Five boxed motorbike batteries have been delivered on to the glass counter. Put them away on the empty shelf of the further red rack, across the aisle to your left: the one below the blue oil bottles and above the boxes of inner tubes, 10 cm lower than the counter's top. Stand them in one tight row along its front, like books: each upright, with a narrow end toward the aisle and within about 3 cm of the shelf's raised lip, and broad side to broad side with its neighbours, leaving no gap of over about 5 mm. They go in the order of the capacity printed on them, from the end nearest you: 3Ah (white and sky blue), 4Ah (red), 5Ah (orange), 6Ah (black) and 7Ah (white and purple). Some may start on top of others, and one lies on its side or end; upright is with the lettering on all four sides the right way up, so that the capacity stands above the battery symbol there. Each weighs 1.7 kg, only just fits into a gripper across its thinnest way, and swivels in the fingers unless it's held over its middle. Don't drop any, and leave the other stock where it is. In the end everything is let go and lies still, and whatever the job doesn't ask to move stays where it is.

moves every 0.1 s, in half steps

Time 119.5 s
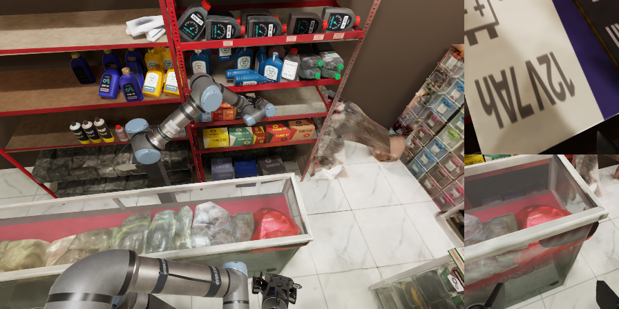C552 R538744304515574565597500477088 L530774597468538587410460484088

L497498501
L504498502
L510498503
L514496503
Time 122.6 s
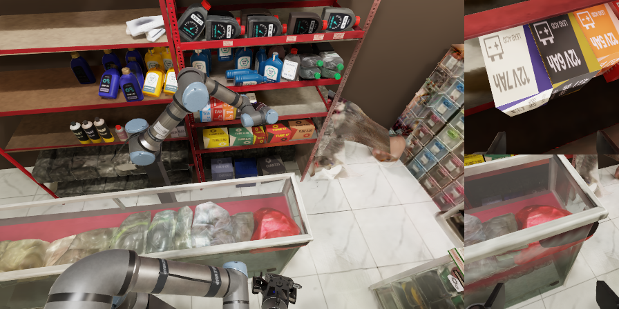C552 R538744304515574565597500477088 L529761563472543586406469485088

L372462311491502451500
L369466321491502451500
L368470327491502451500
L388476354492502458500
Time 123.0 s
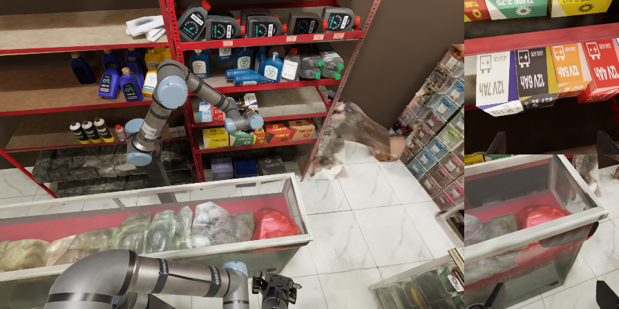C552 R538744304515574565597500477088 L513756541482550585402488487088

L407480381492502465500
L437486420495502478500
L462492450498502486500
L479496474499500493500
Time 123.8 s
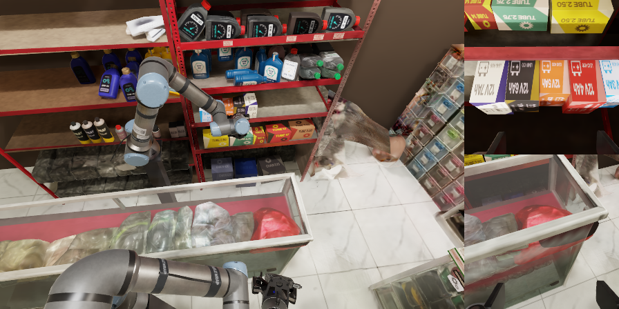C552 R538744304515574565597500477088 L504754528489554583401500488088

hold
hold
hold
hold
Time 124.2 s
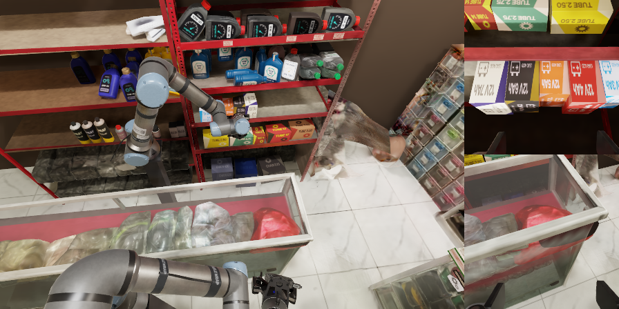C552 R538744304515574565597500477088 L504754528489554583401500488088

hold
hold
hold
hold
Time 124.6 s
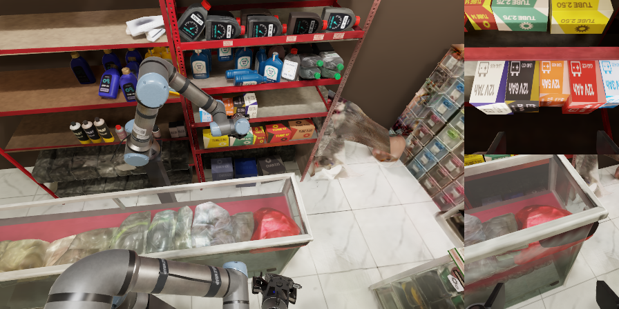C552 R538744304515574565597500477088 L504754528489554583401500488088

hold
hold
hold
hold
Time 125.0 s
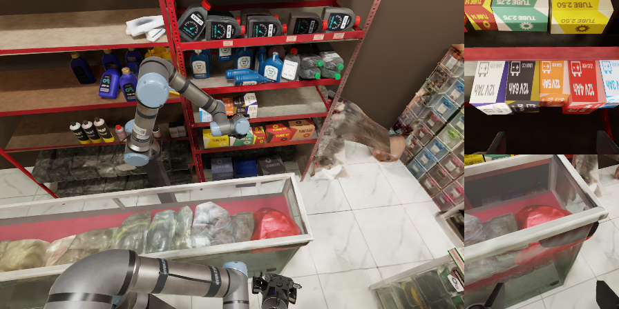C552 R538744304515574565597500477088 L504754528489554583401500488088

done
